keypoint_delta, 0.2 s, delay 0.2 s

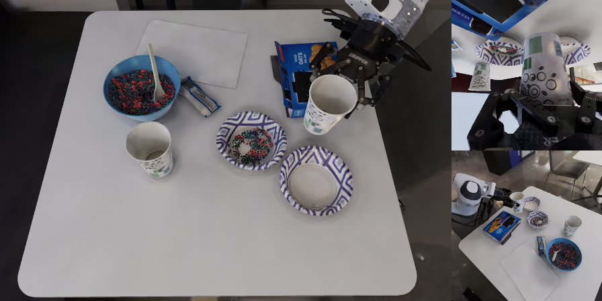R 198 539 371, -52 57 -63, 77 0 -64, 82. Camera 669, 0 89 45, 100 0 0

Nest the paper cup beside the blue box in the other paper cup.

R481485495497500503504499497
